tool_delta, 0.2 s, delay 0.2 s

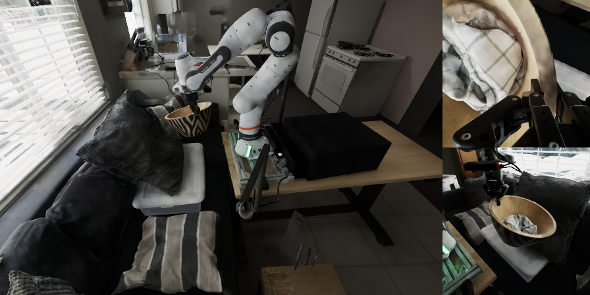R -147 566 1087, 11 99 12, 46 6 -88, 15. Camera 1078, 0 59 81, 100 0 0

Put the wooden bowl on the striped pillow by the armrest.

R509447541506503522485
